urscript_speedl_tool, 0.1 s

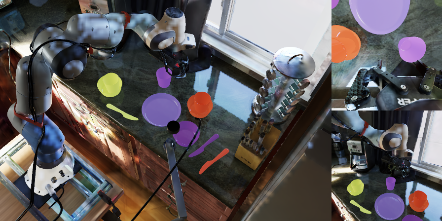R 42 1168 984, 2 100 1, -75 1 66, 88. Camera 1292, 0 84 55, 100 0 0

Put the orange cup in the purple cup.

speedl(in_tool([0.019, -0.279, -0.014, 0.00, 0.00, 0.00]), a=5)
rq_move(0)
